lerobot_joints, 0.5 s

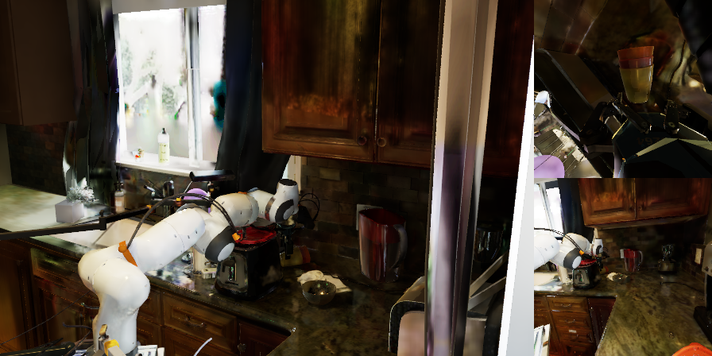R joints 36 69 26 -38 -16 120 -137, 576 652 68, 4 34 -94, 8 -94 -33, 75. Camera 224 -1252 810, 14 97 -22, 99 -14 0
{"j1.pos": 35.8, "j2.pos": 68.8, "j3.pos": 26.3, "j4.pos": -37.6, "j5.pos": -15.6, "j6.pos": 120.3, "j7.pos": -136.7, "grip.pos": 85}

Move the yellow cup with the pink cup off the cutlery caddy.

{"j1.pos": 36.5, "j2.pos": 71.3, "j3.pos": 26.0, "j4.pos": -36.1, "j5.pos": -15.8, "j6.pos": 121.5, "j7.pos": -136.8, "grip.pos": 85}
